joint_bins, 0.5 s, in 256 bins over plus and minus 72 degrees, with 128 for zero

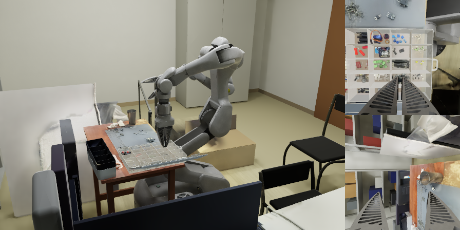R joints -128 17 10 -168 96 -20 -56, 431 -244 241, 93 1 -38, -38 -3 -93, 119. L joints -35 57 138 -107 -32 39 -57, 481 314 85, 0 1 -100, -100 -5 0, 8. Camera 949 1755 809, -32 -88 -34, -94 34 0

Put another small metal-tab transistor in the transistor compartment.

128 128 128 128 128 128 128 253 136 131 128 129 132 126 133 3
